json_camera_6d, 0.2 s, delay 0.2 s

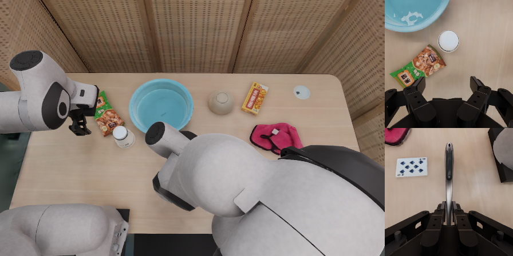R 38 144 863, 42 40 81, -14 91 -38, 11. L -360 -26 801, 1 38 92, 0 92 -38, 80. Camera 930, 0 -38 -93
{"right": {"position": [0.038, 0.144, 0.863], "rotation": [0.898, -0.049, -0.438, -0.136, 0.914, -0.382], "gripper": 0.011}, "left": {"position": [-0.360, -0.026, 0.801], "rotation": [1.000, -0.005, -0.007, 0.002, 0.925, -0.380], "gripper": 0.080}}

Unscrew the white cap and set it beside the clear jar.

{"right": {"position": [0.010, 0.080, 0.811], "rotation": [0.797, 0.068, -0.601, -0.370, 0.840, -0.396], "gripper": 0.000}, "left": {"position": [-0.360, -0.026, 0.801], "rotation": [1.000, -0.005, -0.006, 0.003, 0.926, -0.378], "gripper": 0.080}}
